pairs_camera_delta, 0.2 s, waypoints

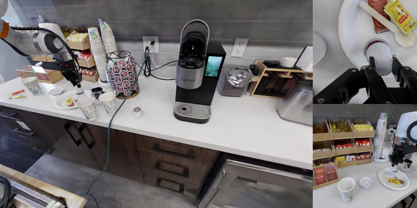R -516 -121 825, 3 79 61, -95 -17 26, 31. Camera 495, -3 -79 -61

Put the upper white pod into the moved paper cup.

position x=-18 y=-44 z=-30 rotation rx=-0.3 ry=-0.1 rz=+0.1 grip=-30
